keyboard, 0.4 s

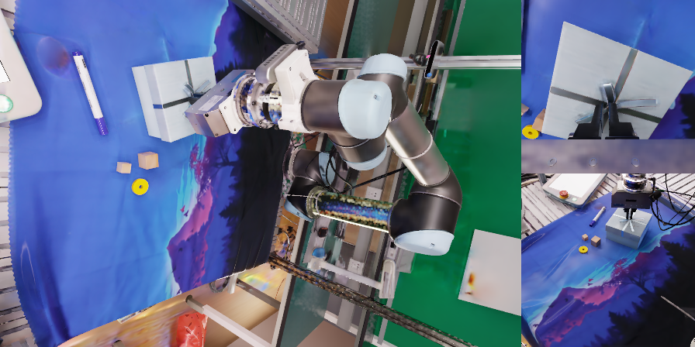R 402 482 -48, 1 100 -1, 88 -1 47, 7. Camera 579, 75 58 -33, 61 -79 0

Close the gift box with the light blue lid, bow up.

> f3 x7
